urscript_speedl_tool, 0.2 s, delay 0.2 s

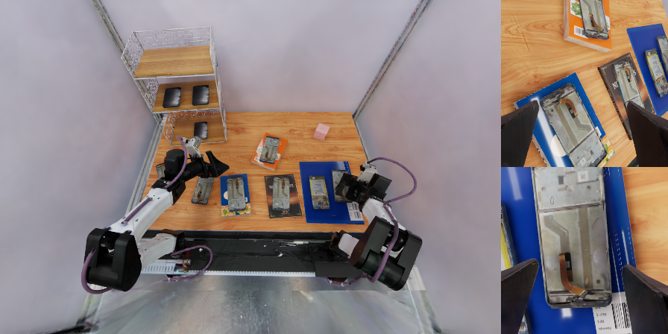R 424 821 360, 7 70 71, 96 14 -24, 84. L -138 699 418, 64 38 67, 73 -59 -36, 84. Camera 864, -1 86 51, 100 1 0

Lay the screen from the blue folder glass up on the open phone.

speedl(in_tool([-0.013, -0.017, 0.002, -0.01, -0.04, -0.12]), a=5) # right
rq_move(0) # right
speedl(in_tool([0.000, 0.000, 0.000, 0.00, 0.00, 0.00]), a=5) # left
rq_move(0) # left
